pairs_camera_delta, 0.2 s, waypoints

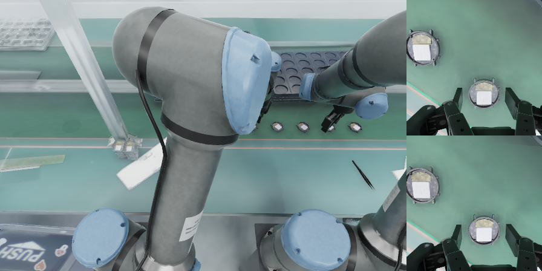R 486 -39 960, 1 55 83, 78 -53 34, 60. L 187 -41 965, 1 55 83, 78 -52 34, 60. Camera 795, -1 -56 -83

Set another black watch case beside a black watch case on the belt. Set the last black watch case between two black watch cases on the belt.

R: position x=+0 y=-4 z=-8 rotation rx=-0.1 ry=+0.0 rz=+0.0 grip=+1 | L: position x=-1 y=-4 z=-7 grip=+1
